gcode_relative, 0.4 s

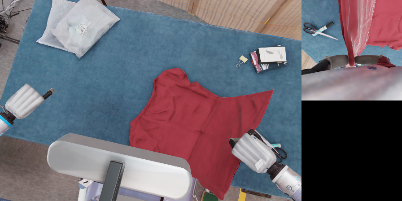R 341 -314 283, 32 -8 -94, 24 97 0, 9, tips -5 103 111, -20 117 138, -22 84 85, -39 81 76, -54 84 60. L 331 418 183, 19 -3 -98, 80 -57 17, 97, tips 9 77 142, 17 165 140, 25 83 89, 39 87 72, 55 87 60. Camera 229 -31 1093, 21 5 -98, 23 -97 0

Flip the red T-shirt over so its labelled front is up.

T1 G91 G1 X8.5 Y-7.5 Z90.5 A0.0 B0.0 C0.0 S0.0
T2 G91 G1 X0.0 Y0.0 Z0.0 A0.0 B0.0 C0.0 S104.3
